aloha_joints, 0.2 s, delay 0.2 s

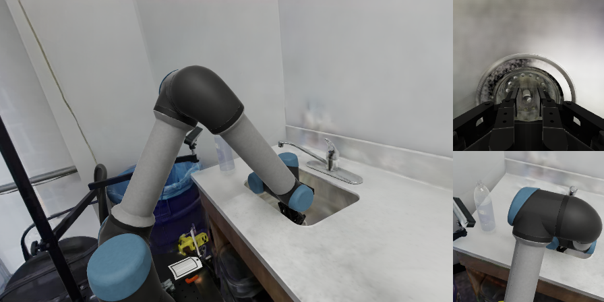R joints -182 -53 111 -148 -90 1, 570 117 -157, 0 0 -100, -5 -100 0, 24. Camera 71 -441 452, 41 85 -33, 86 -48 -16
[-3.174, -0.922, 1.930, -2.576, -1.567, 0.021, 0.28]

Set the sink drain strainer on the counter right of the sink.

[-3.173, -0.922, 1.930, -2.576, -1.567, 0.021, 0.00]
